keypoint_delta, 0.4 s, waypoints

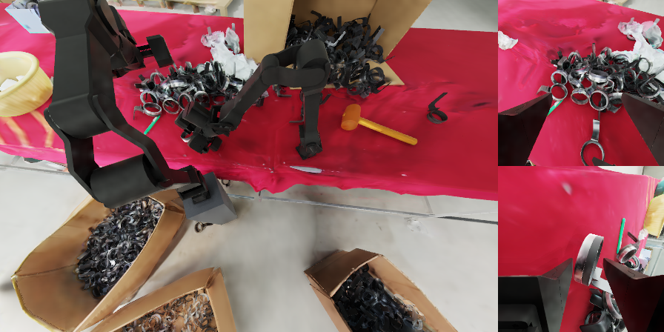R -237 507 365, -72 64 27, -61 -76 20, 38. L -320 276 452, -28 66 70, 93 0 37, 86. Camera 546, 0 92 40, 100 0 0

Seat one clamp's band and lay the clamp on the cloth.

R500497499522530492474468508 L500500500500500500500500500
